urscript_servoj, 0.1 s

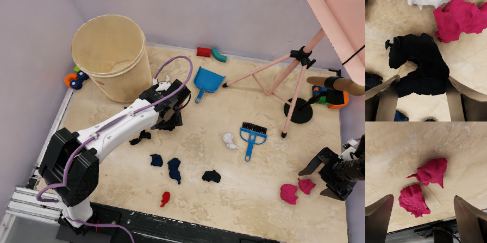R joints -26 102 71 -59 0 11, 255 -415 62, 0 0 -100, -60 -80 0, 80. L joints -29 118 89 -49 -16 -46, 372 119 41, 29 12 -95, 33 -95 -2, 58. Camera 147 10 755, 32 6 -94, 19 -98 0
servoj([-0.4536, 1.7786, 1.2312, -1.0341, -0.0087, 0.1852]) # right
rq_move(29) # right
servoj([-0.5071, 2.0620, 1.5516, -0.8514, -0.2739, -0.7965]) # left
rq_move(90) # left

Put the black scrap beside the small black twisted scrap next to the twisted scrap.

servoj([-0.3290, 1.6395, 1.2386, -1.0588, -0.0076, 0.1731]) # right
rq_move(40) # right
servoj([-0.5343, 1.9095, 1.5763, -0.9721, -0.2882, -0.8332]) # left
rq_move(101) # left
